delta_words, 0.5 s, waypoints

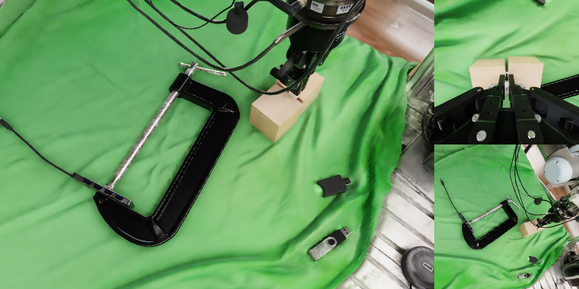R 125 472 344, 1 100 0, -71 0 -71, 8. Camera 563, 0 89 45, 100 0 0

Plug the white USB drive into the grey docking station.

R up 34 tipaway 0 close 8
